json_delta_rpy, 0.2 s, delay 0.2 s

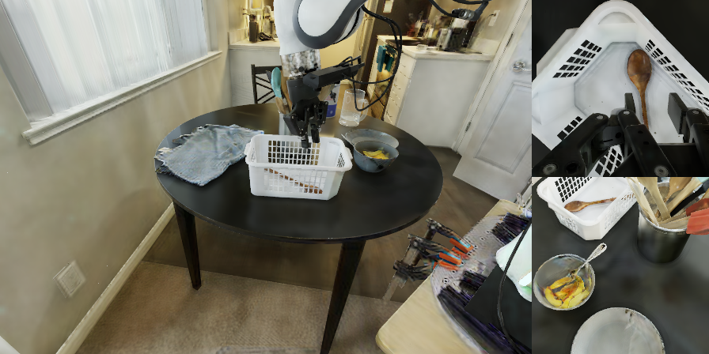R 492 174 161, -22 -10 -97, -5 99 -9, 37. Camera 67 640 449, 67 -50 -55, -59 -80 2

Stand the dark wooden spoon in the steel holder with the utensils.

{"arm": {"position": {"x": 3.0, "y": 0.7, "z": -8.0}, "rotation": {"roll": 0.2, "pitch": 0.1, "yaw": 0.9}}}
